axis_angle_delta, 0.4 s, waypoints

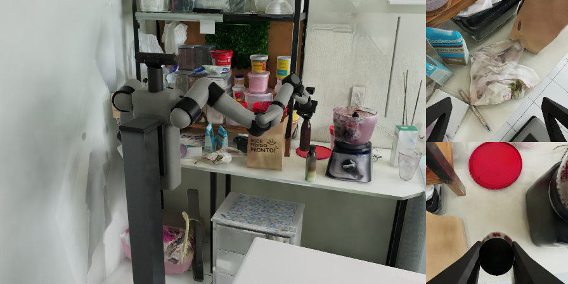R 576 -508 292, 62 -4 -78, -7 -100 0, 30. L 462 -7 243, 55 -50 -67, -68 -73 0, 89. Base. Camera -1312 -805 838, 87 36 -34, 39 -92 0

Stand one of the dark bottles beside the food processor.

right position: -0.2 0.4 -6.4; rotation: 0.44 0.48 -0.76 1.5; gripper: 0.0
left position: 0.0 0.0 0.0; gripper: 9.0
base: 0.0 0.0 0.0
